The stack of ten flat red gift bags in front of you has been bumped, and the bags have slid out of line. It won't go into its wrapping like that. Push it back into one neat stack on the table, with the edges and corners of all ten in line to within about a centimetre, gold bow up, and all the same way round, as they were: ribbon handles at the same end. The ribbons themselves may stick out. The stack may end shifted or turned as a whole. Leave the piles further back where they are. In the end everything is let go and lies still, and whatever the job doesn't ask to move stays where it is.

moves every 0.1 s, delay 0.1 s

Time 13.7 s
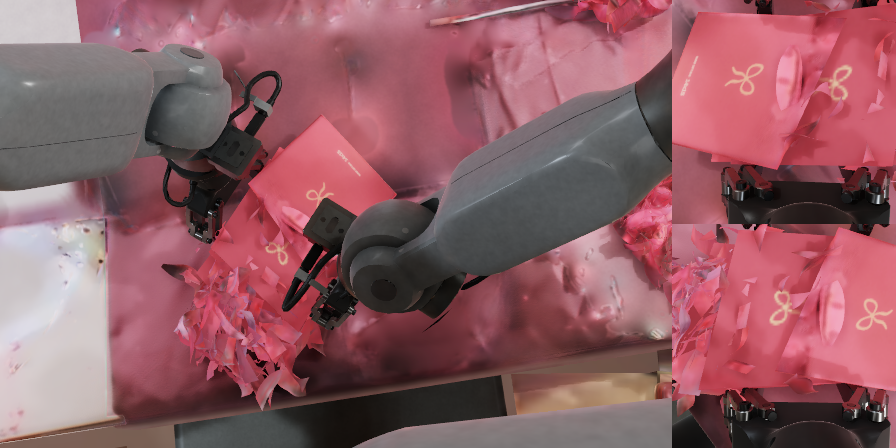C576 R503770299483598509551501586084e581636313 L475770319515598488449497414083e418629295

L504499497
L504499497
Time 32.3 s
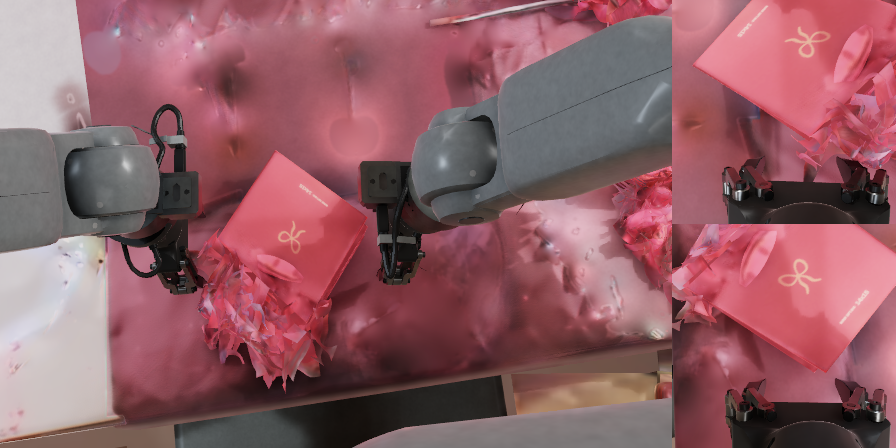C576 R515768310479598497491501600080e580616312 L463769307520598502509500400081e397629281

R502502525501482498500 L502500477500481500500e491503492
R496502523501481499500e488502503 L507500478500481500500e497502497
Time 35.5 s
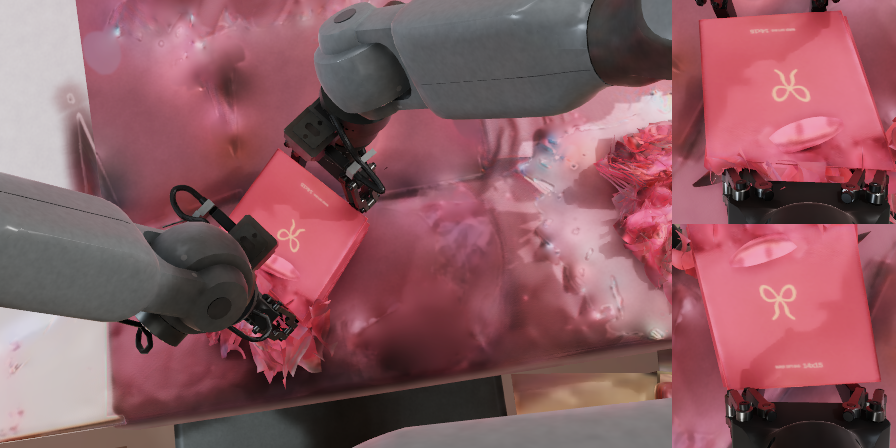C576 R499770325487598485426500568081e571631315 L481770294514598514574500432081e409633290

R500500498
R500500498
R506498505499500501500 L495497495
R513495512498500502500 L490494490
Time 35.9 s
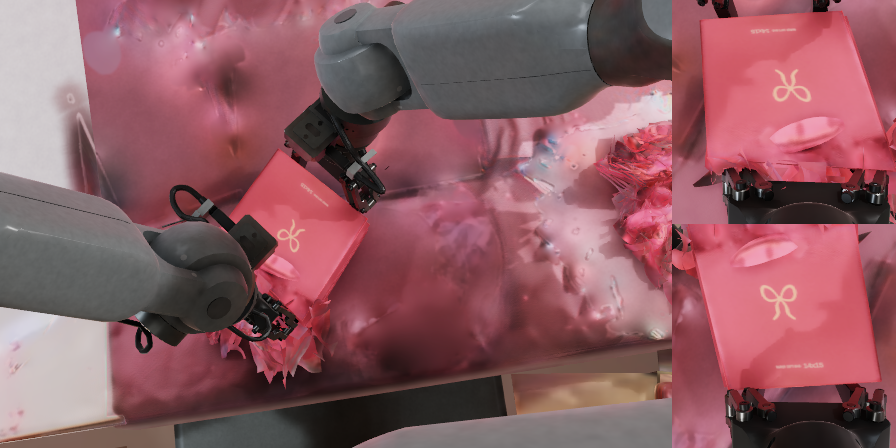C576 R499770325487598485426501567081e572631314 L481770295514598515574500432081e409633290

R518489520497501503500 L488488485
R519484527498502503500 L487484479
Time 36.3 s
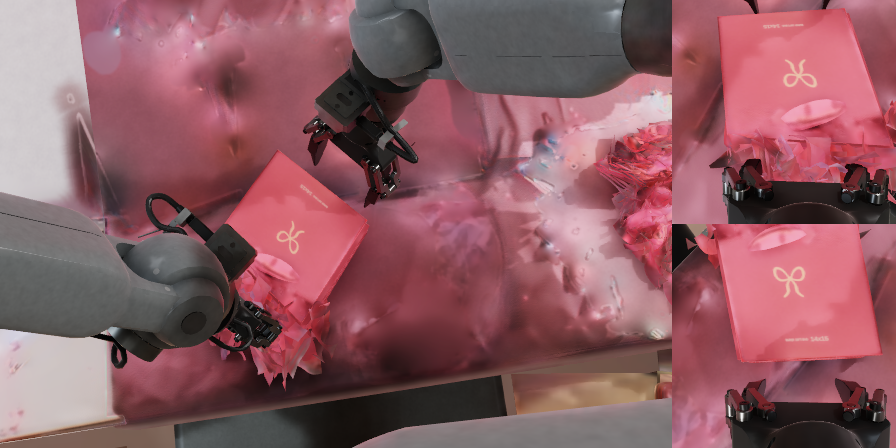C576 R505766327483596477425502566081e577630314 L476764292514598516574501433081e403628286

R514471526496503506500e524496494 L492469483
R512468523496503507500 L492466482497501501500
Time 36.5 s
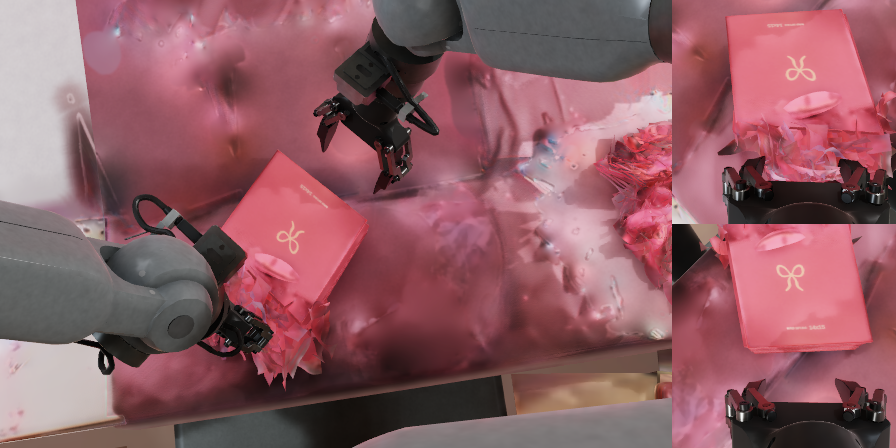C576 R507761330479594473425502566081e581629313 L474758290513598516574501433081e400623283

R511464521496502506500 L494462485497501501500
R508460519495502507500 L496458488
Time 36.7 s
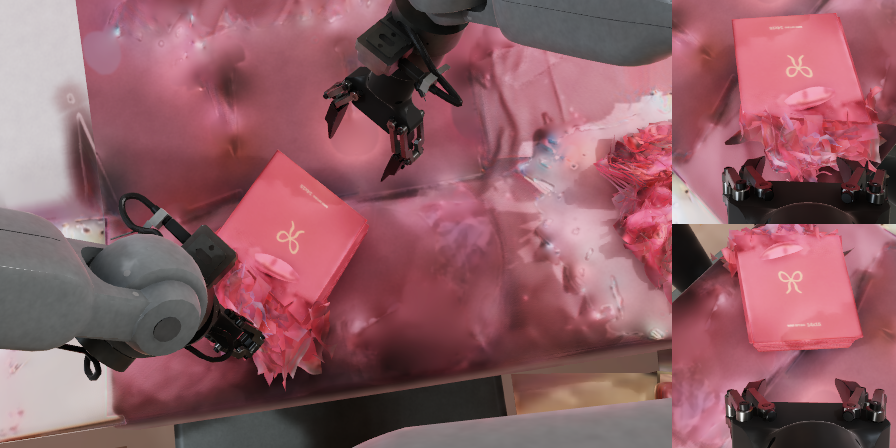C576 R509755332475591468425502566081e585628312 L472751287512598514574500433081e398618280

R504475516498502504500 L499474491e499475492
R504491513 L501493493e505488501
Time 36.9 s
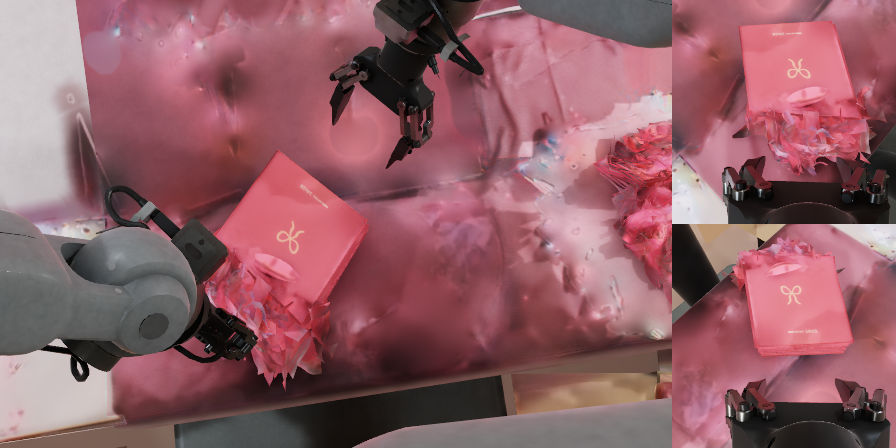C576 R510748334471589465425502566081e588626311 L472743287512598514574500433081e396612277

R501498507 L498502491
R501498507 L499502492
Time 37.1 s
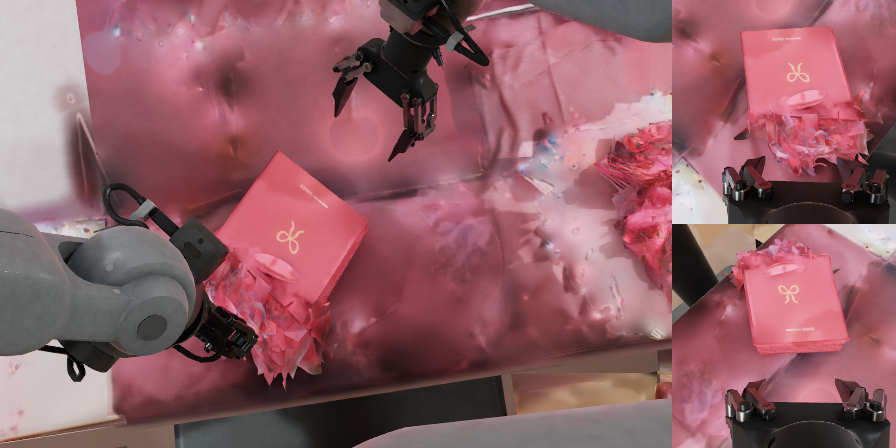C576 R510747335470589465425502566081e588626311 L472742287512598515574501433081e397609277

R501498507 L500501493
R501498507 L500501492
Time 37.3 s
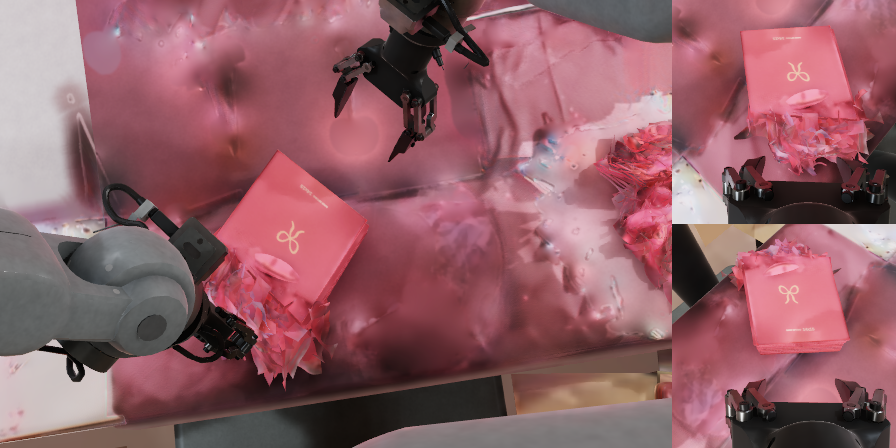C576 R510747335470589465425502566081e588626311 L472742287512598514574500433081e397609277

R501498506 L499501494
R501499504 L499501496
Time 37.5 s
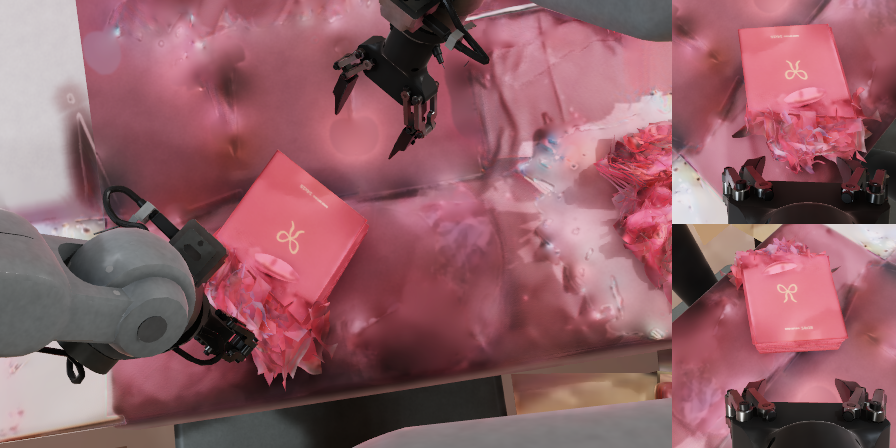C576 R510747336470589465426501567081e588626311 L472742286512598514574500433081e397609277

R501500502
R500500501
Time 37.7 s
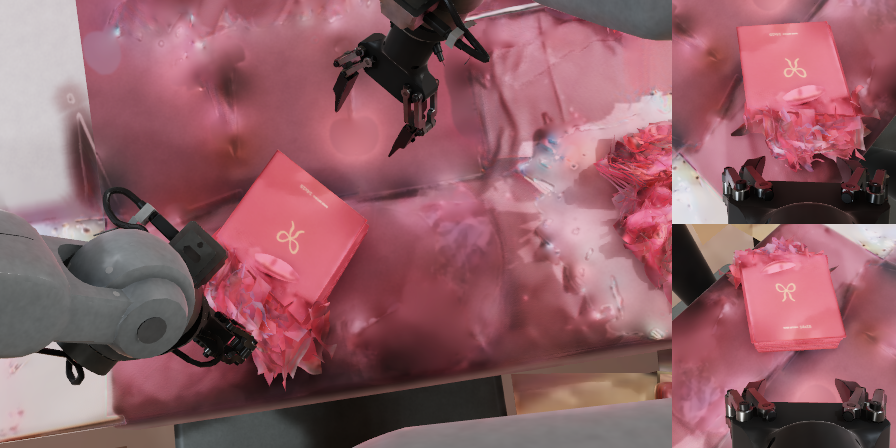C576 R510747336470589466426501567081e588626311 L472742285512598513574500433081e397609277

hold
hold
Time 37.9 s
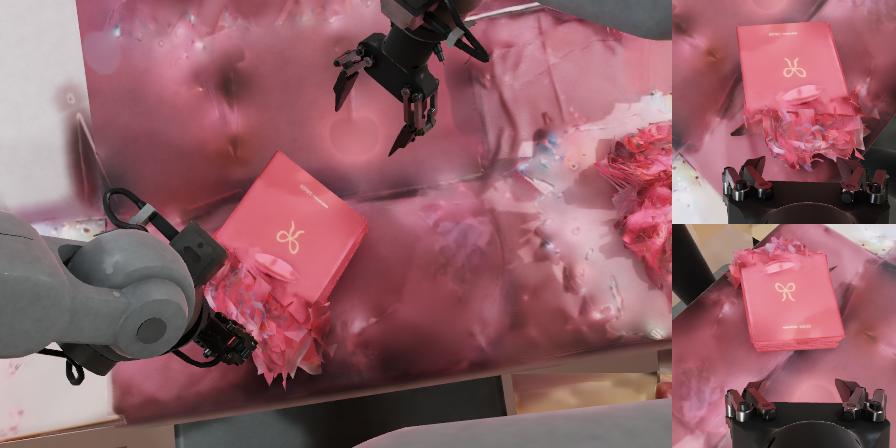C576 R510747336470589466426501567081e588626311 L472742285512598513574500433081e397609277

hold
hold
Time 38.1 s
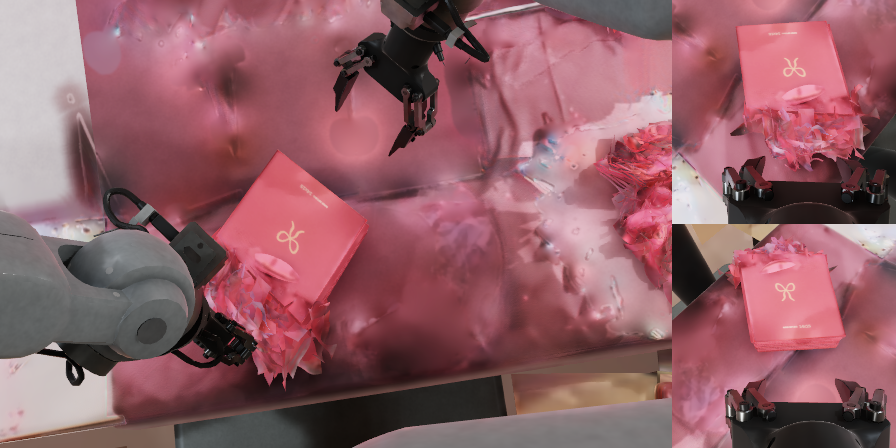C576 R510747336470589466426501567081e588626311 L472742285512598513574500433081e397609277

hold
hold
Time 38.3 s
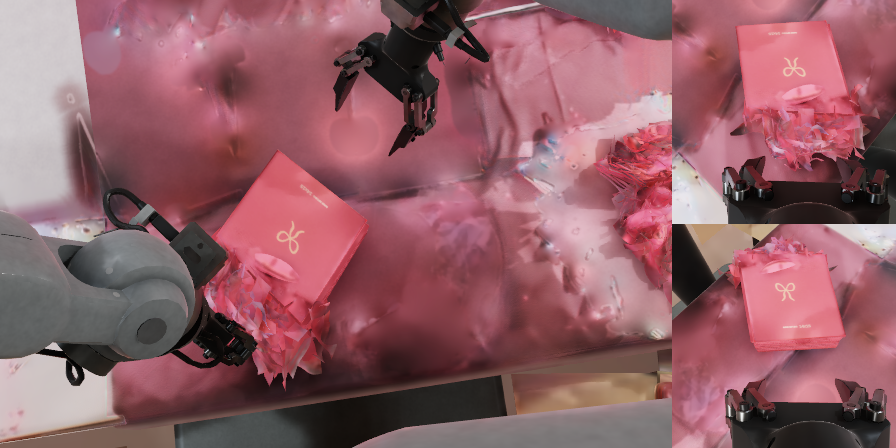C576 R510747336470589466426501567081e588626311 L472742285512598513574500433081e397609277

hold
hold
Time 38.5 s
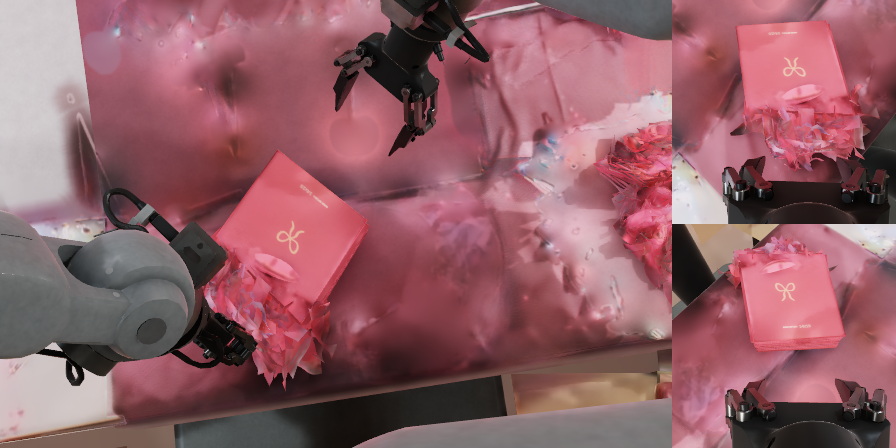C576 R510747336470589466426501567081e588626311 L472742285512598513574500433081e397609277

hold
hold
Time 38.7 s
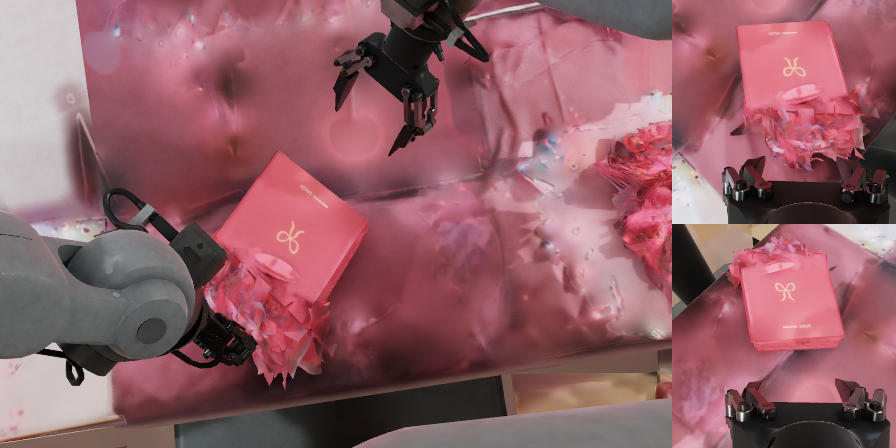C576 R510747336470589466426501567081e588626311 L472742285512598513574500433081e397609277

hold
hold
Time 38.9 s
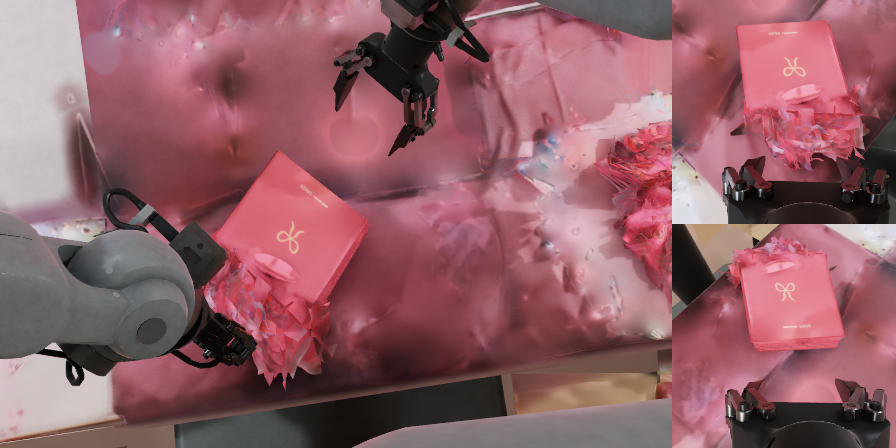C576 R510747336470589466426501567081e588626311 L472742285512598513574500433081e397609277

done
